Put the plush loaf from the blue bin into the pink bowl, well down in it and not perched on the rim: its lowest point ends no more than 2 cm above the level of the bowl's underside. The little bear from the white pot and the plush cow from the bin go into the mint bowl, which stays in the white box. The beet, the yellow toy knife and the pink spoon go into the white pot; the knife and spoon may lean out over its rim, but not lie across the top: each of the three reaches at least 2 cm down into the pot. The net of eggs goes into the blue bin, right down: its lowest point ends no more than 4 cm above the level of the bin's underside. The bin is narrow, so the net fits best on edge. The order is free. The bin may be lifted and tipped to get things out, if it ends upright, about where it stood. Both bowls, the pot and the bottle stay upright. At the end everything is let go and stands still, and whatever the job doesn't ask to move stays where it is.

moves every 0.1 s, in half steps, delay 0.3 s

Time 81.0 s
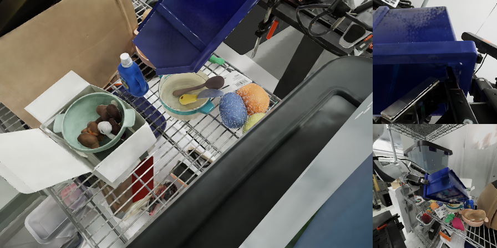C564 R543563374436501576566450556015e617470393

R536472557440516484490
R538488545440516484490
R540496536440514484490
R541502526440512484490
R542506520440510482490
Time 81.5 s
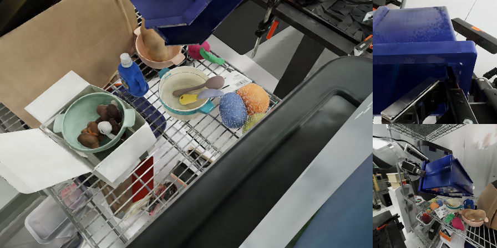C564 R545554383446524581571461559015e622459407

R545508512440508480490
R547510506440504480490
R548512497440502478490
R549512491440500478490
R549514487442500477490
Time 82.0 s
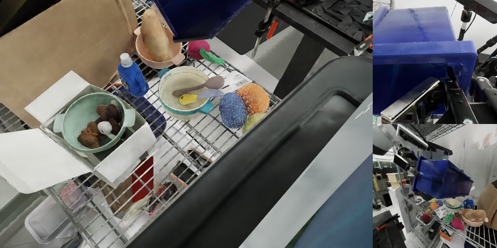C564 R551555386458554572574475562015e631452421

R547516485442498477490
R545520484439496476490
R542522482439496476490
R540524480439496476490
R538526478441494475490
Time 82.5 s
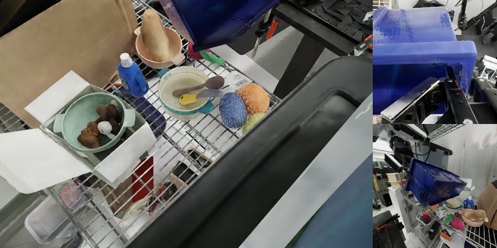C564 R559559384470580553575485565015e640449434

R536528476441494475490
R536528474439492476490
R535530470439492476490
R537530466440492478490
R536530460440494478490
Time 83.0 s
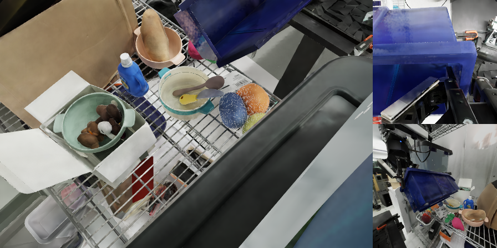C564 R566567382487596526574492566015e645448444

R536532458438494480490
R534538455438494480490
R532544455440496482490
R526554453444496481490
R519564450448496483490
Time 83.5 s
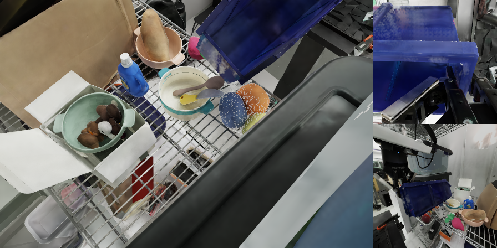C564 R574576378508600495573497568015e643449449

R502552462461496492490
R489542449474494500490
R481528431480494504490
R460512415485494507490
R439504411489496509490
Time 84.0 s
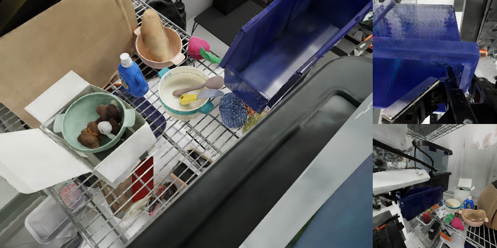C564 R584587371527590467572503569015e635449447

R420500415493496511490
R412498420493498509490
R410498420493498509490
R410500422493498509490
R410500420495498507490
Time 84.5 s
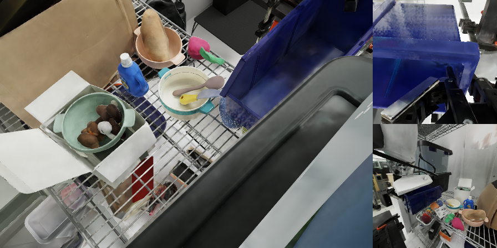C564 R580589356529588463571506570015e629450431

R410500416495500507490
R425500433493500507490
R423500433493500507490
R421498429493500507490
R426496437492500505490
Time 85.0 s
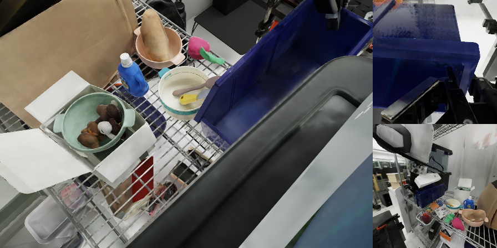C564 R569589345528589464570506571015e626454417

R419494429492502505490
R416494424492502505490
R423494431492504505490
R419494425490504503490
R416494422490504503490
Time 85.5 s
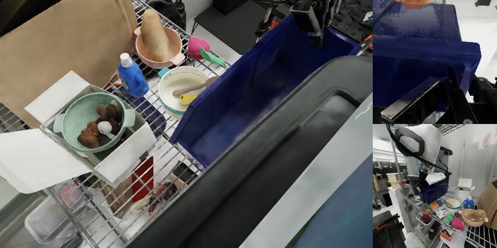C564 R559590335528589464570507571015e622459406

R421494429490504503490
R417492426492504503490
R414492422492504503490
R423492427490504503490
R418492423490504503490
